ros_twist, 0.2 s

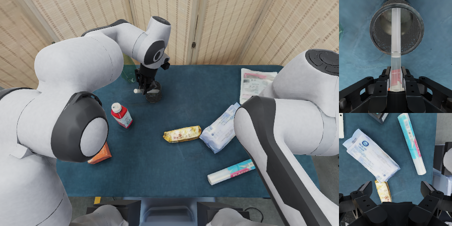R 324 -255 310, -3 3 -100, -100 2 3, 85. L 566 127 128, -32 30 -90, -70 -72 0, 17. Camera 135 -16 879, 39 2 -92, 2 -100 -1

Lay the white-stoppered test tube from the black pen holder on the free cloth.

right_twist: {linear: {x: 0.000, y: 0.000, z: 0.000}, angular: {x: 0.00, y: 0.00, z: 0.00}}
right_gripper: {position: 0.085}
left_twist: {linear: {x: -0.008, y: 0.002, z: 0.037}, angular: {x: 0.00, y: 0.00, z: 0.00}}
left_gripper: {position: 0.000}
